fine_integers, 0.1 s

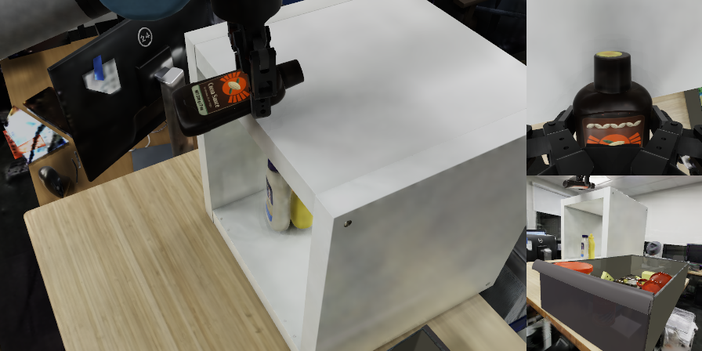R 606 -25 453, 4 -1 -100, -27 -96 0, 69. Camera 348 -487 847, 35 60 -72, 86 -51 0
60556,-2471,45333,31099,-4329,662,6853

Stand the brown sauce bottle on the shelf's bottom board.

58319,-1373,44806,30827,-3736,3179,2924
